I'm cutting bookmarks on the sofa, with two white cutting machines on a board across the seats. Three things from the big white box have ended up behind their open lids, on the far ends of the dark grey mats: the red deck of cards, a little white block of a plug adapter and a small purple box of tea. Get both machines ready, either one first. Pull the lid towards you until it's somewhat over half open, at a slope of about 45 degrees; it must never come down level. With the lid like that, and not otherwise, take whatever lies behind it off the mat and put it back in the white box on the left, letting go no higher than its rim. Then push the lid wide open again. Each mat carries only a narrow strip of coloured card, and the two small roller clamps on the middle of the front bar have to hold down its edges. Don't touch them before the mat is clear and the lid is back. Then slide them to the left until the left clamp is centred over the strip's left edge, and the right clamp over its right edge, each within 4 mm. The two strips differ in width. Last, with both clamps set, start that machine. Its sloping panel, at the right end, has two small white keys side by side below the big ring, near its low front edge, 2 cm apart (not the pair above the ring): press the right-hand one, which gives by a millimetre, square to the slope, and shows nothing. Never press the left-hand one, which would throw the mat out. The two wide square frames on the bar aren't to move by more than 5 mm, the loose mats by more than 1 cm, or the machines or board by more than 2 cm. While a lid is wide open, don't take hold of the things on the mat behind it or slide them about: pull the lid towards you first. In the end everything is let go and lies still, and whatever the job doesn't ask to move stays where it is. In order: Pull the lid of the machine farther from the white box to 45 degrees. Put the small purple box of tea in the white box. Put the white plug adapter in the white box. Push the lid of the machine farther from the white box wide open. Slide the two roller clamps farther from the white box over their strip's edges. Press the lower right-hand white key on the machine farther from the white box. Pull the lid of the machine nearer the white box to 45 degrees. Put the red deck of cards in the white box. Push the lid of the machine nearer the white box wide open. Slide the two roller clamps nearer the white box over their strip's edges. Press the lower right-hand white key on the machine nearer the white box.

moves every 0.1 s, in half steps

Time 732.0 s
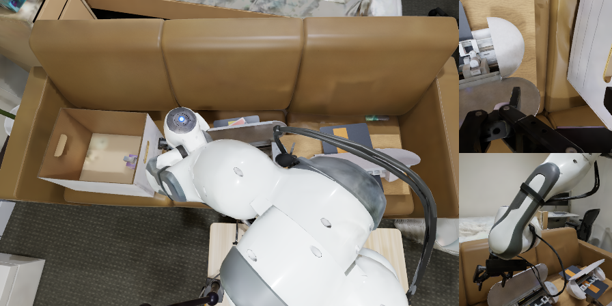C574 R448722313476597506403475504088e520583246

R689486483501494494500
R686484485502494496500
R683484489504494495500
R682484490504494495500
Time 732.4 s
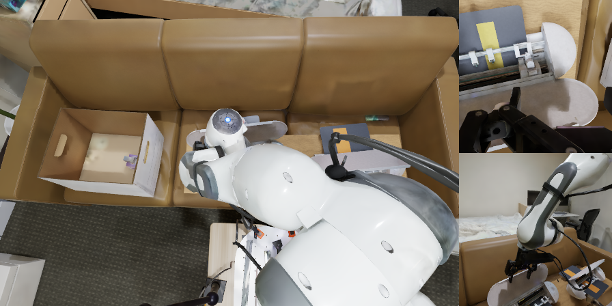C574 R481723310480598504402480502088e532576240

R681484493504494495500
R679484494504494495500
R680486496503494493500
R679486497501494494500
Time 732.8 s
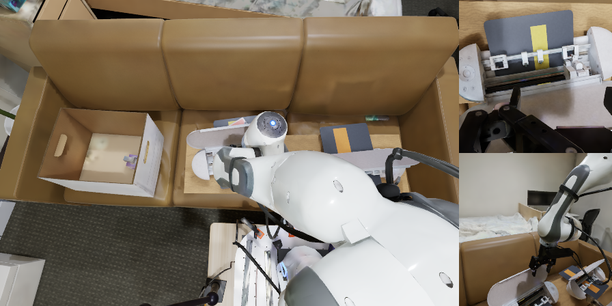C574 R510724307485599503401485500088e540572235

R679486497501494494500
R680486498501494494500
R681486497501492494500
R682488495500492493500
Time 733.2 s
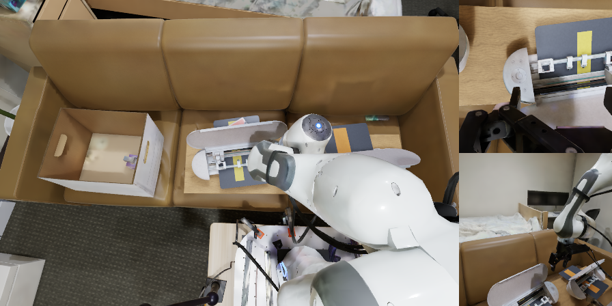C574 R539725304488599502401488499088e547571232

R681490486500492493500
R681492481500492493500
R680494472500492493500
R681496467500492493500
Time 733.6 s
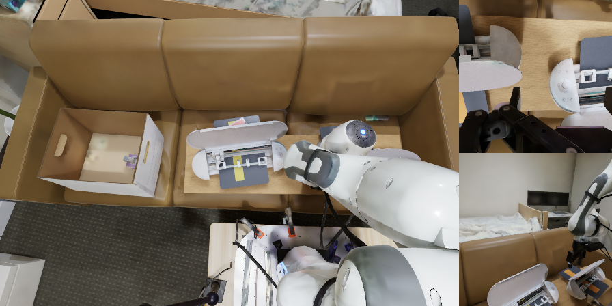C574 R566726298493600500400493497088e553570230

R681496460502492492500
R683498456502492492500
R686504456502492492500
R690508459502492489500
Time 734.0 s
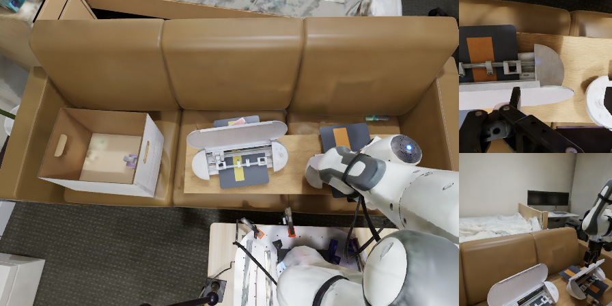C574 R591727288495600499400495494088e560570230

R691538472501492487500
R694566487501492487500
R672598508499494491500
R649626525497496492500
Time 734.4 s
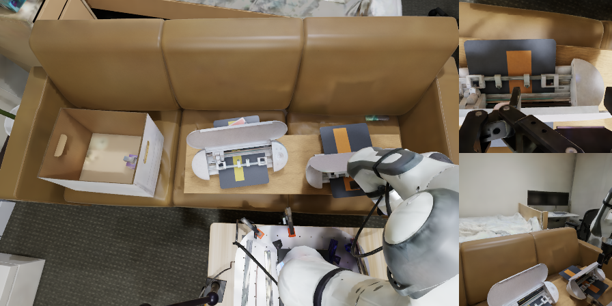C574 R614734281498600501400498493088e568575239

R618630539497496495500
R596626545
R579600545
R568576542
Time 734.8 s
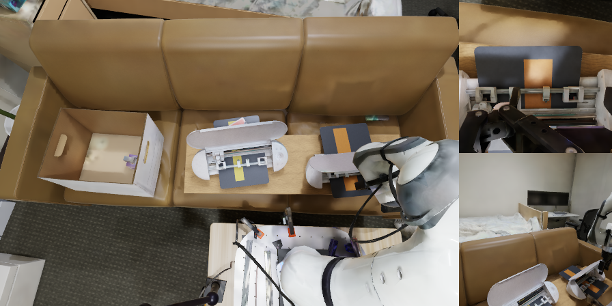C574 R624749282498600498400498492088e580585254

R554546536
R543524534504498495500
R536512529504500495500
R533506529505500497500
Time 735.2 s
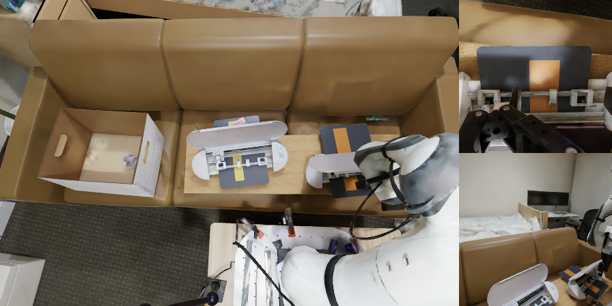C574 R626753283498600498400498492088e584589257

R529504527505500497500
R529504527505500497500
R525506520
R518506512
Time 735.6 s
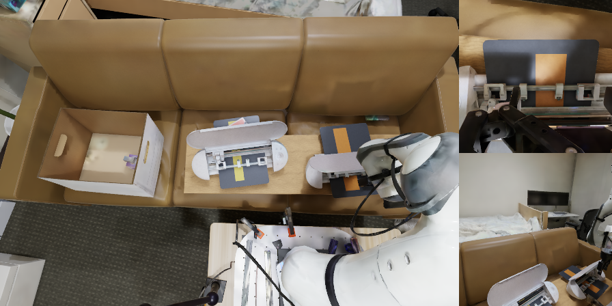C574 R629753286499600500400499492088e585590257

R510506505
R504504502
hold
hold
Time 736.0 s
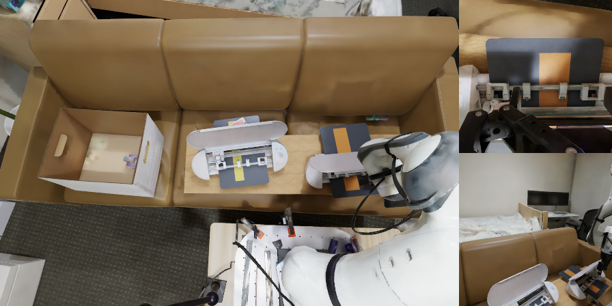C574 R630754287499600500400499492088e586591258

R497496499
R499496498
R499496498
R499496498
R499496498
R499496498
R498496497
R495476537499500498461
R490458578499500498461
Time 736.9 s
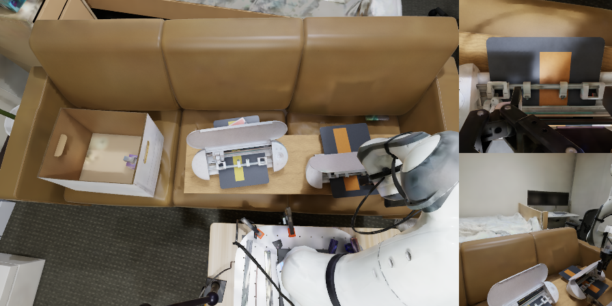C574 R630754289500600500400500491081e585591258

R485436607500500500464
R481424622498500501475
R481436622498502501485
R484454622497502502495
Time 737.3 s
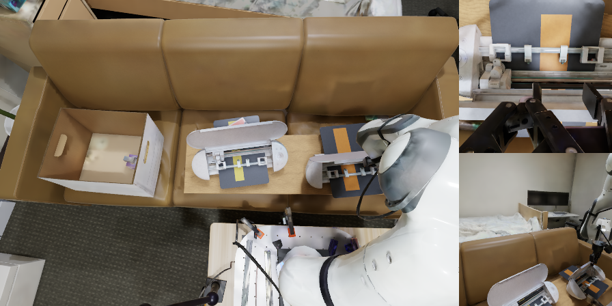C574 R628744306500600502400500490050e576588260

R485478607
R492496591496502500500
R498514578493502500500
R501526571492502498500
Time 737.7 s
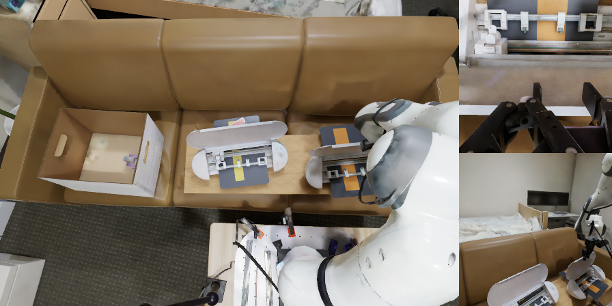C574 R626741320499600503400499490050e574590263

R501528564492502498500
R502528558492502498500
R503522534493502497500
R505516511494502499500
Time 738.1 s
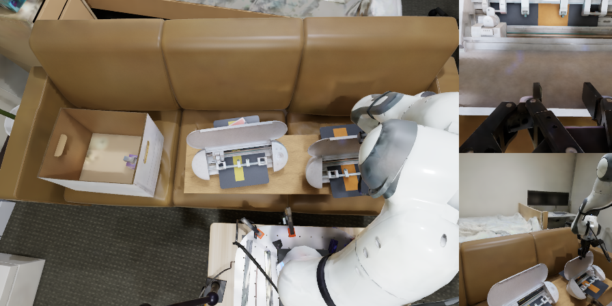C574 R626744327499600503401500490050e574593267

R510520479497502499500
R517526456500504500500
R531544416507502500500
R540560384513502501500
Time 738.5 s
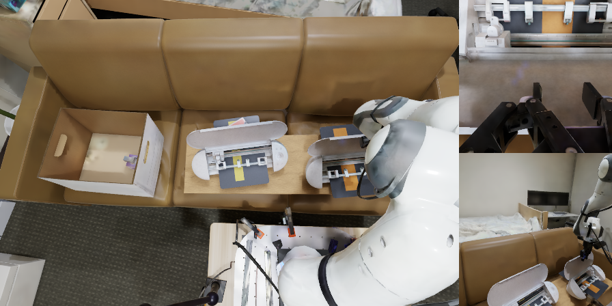C574 R629747321499600505400500491050e578594266

R544590379517500501500
R545610388518500503500
R535630425518498503500
R526644459517498504500
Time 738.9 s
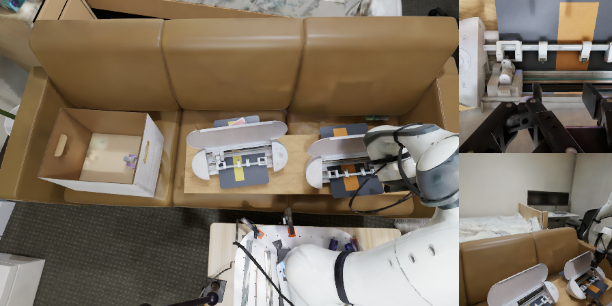C574 R637761304499599514400500492050e597600259

R512638497511498502500
R502628525506500501500
R494604539
R491582541
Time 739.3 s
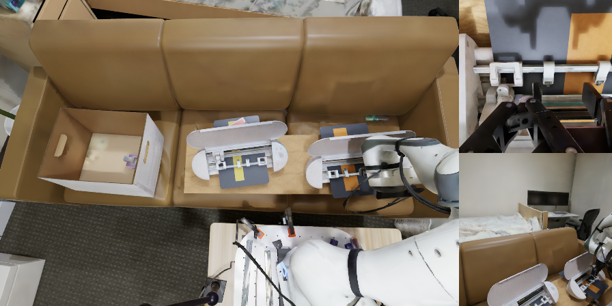C574 R637777303498598517400499492050e610614257

R494554532
R499534520
R500520512
R498516508
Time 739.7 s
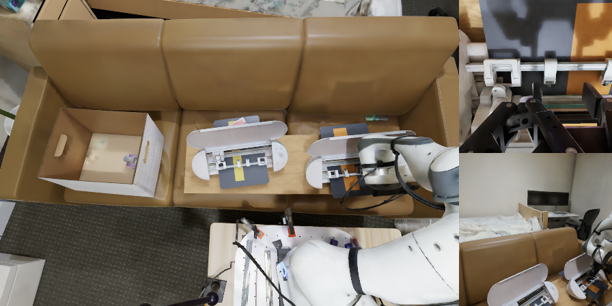C574 R637780306498598518400500492050e611619259

R496514505
R495514503
R495514503
R497512502
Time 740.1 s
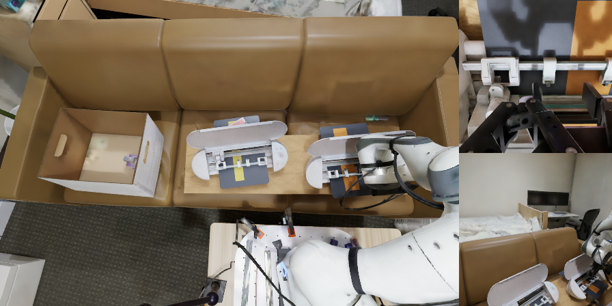C574 R637781306498598518400500491050e611619260

R500508500
R502504499
hold
hold
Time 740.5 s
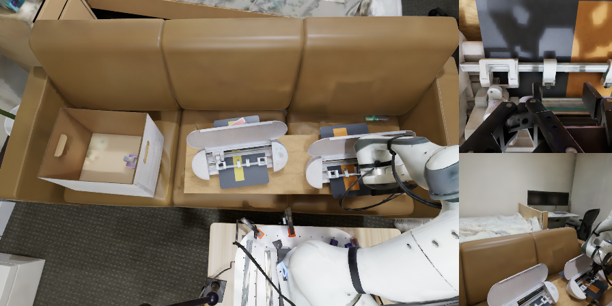C574 R637782306498598517400500491050e611620260

hold
hold
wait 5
R499518503
R499538506
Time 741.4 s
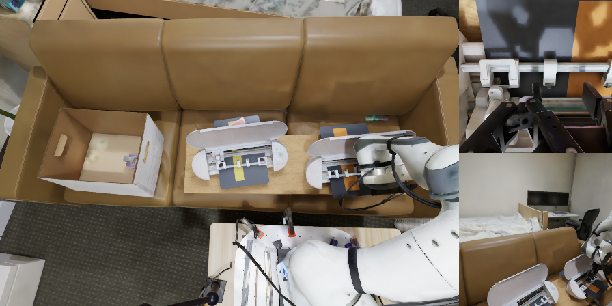C574 R637783307498598517400500491050e611621261

R500546507
R502550506
R503536505
R505520504
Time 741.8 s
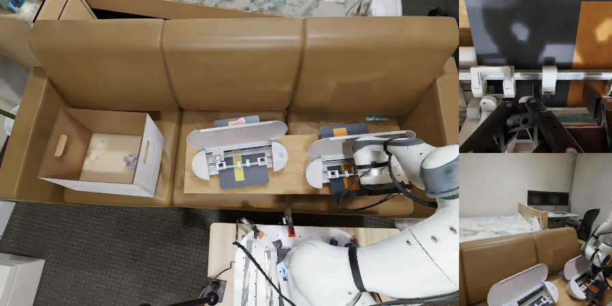C574 R636788307498599517400499491050e612625262

R503510505
R500504504
R485504503
R469504501
R460504497
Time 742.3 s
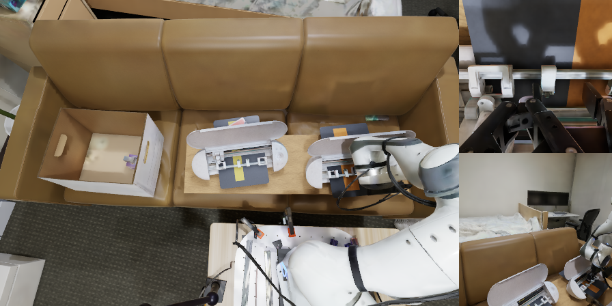C574 R635788307499599517400500491050e612626262

R452504495
R461504494
R466502496
R475502497
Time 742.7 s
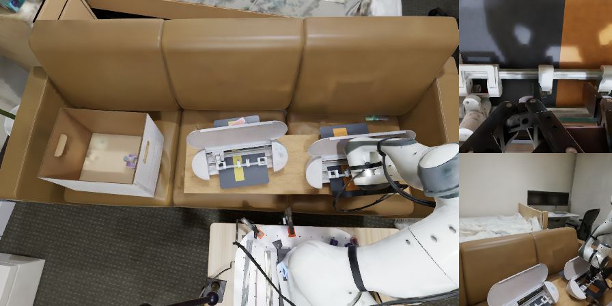C574 R632788307500598517400501491050e612626263

R479502497
R479502497
R479502497
R482502497
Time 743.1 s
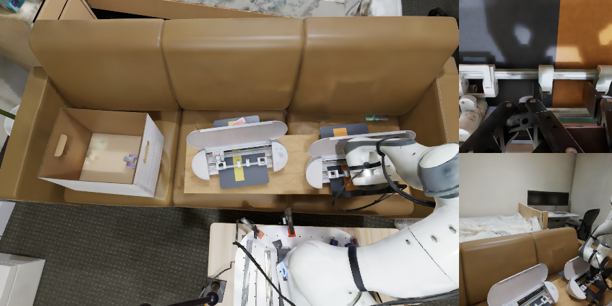C574 R631788307500599517400501491050e612626263

R486502497
R489502498
R492502498
R496502498
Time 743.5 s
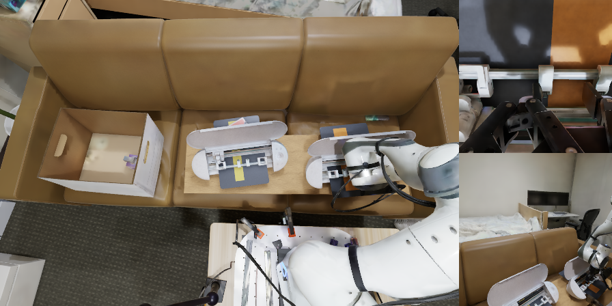C574 R630788307499598517400500491050e612626262

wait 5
R496502498
R493502497
R493502497
R493502497
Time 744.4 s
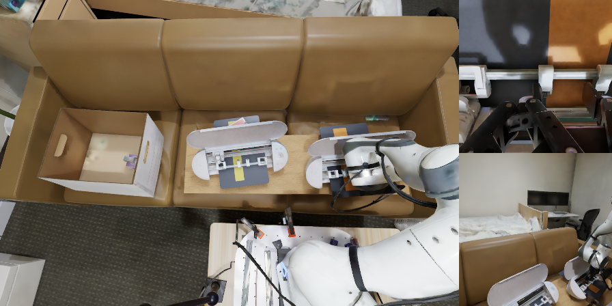C574 R629788307498598518400500492050e612626262

R494502499
R496502498
hold
hold
